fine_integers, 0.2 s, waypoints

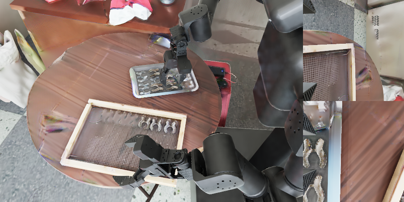R 315 -223 29, -1 -1 -100, 96 28 -1, 61. L 480 222 133, 80 -14 -59, -17 -99 2, 108. Camera 347 520 846, 5 -61 -79, -100 -8 0
31484,-22300,2857,18890,25099,-148,6064,47975,22204,13262,27107,-2151,13838,10780

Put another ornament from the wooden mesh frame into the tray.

33366,-18473,5326,16113,26970,-22,5970,47975,22204,13262,27107,-2151,13838,10780
